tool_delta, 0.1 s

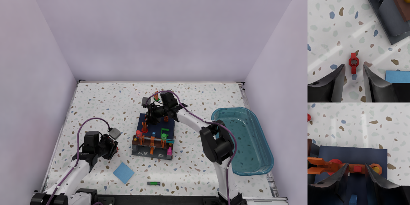R -51 904 506, -87 49 5, 7 3 100, 28. L -219 944 355, 41 71 57, 81 0 -59, 33. Camera 996, -1 83 56, 100 1 0

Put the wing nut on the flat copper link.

R502500499500499500501 L500500500500500500501
